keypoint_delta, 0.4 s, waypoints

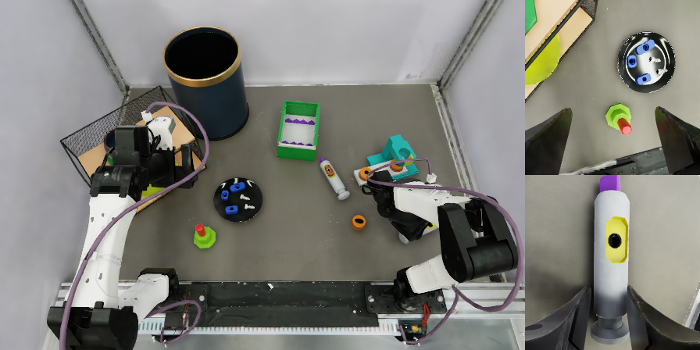R 401 940 337, 73 68 6, 39 -35 -85, 37. L -232 741 417, 24 74 63, 97 -16 -17, 87. Camera 965, -3 87 48, 100 3 0

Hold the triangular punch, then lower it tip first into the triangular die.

R503500495501502502503498494 L500500500505499499496501501
